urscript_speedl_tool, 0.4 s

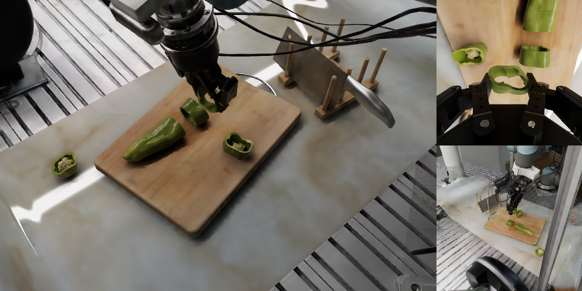R -5 611 560, 20 97 11, -72 7 69, 49. Camera 712, 1 80 60, 100 -1 0

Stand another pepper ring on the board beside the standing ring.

speedl(in_tool([0.025, -0.035, -0.028, 0.03, 0.48, -0.06]), a=5)
rq_move(111)
